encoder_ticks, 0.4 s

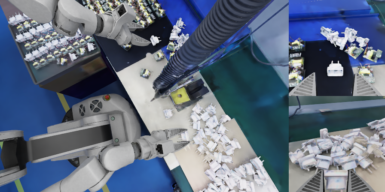R joints -56 6 -18 -67 16 -33 -27, 545 -79 48, 86 -4 -50, -5 -100 0, 43. L joints -29 49 153 -90 -135 -2 25, 463 398 93, 67 13 -73, 19 -98 0, 67. Base. Camera 387 35 710, 3 15 -99, 98 -21 0
1405,2120,1840,1281,2231,1668,1744,43,1721,2609,3788,1024,510,2028,2332,67,0,0,2048

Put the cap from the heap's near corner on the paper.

1400,2111,1834,1254,2234,1654,1754,33,1721,2609,3788,1024,510,2028,2332,68,0,0,2048
